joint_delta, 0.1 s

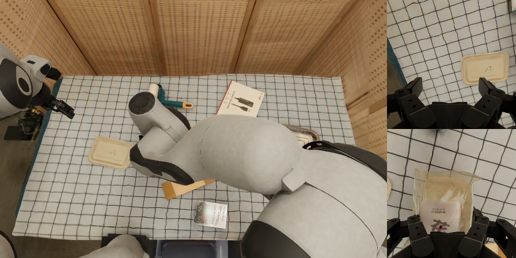R joints 27 23 18 -122 -13 142 -7, 409 146 80, 0 -3 -100, 26 -96 3, 61. L joints 21 -2 6 -131 0 129 -2, 454 480 224, 0 0 -100, -28 -96 0, 85. Camera 164 18 871, 36 1 -93, 5 -100 1

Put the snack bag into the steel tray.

R488490512503522494477499
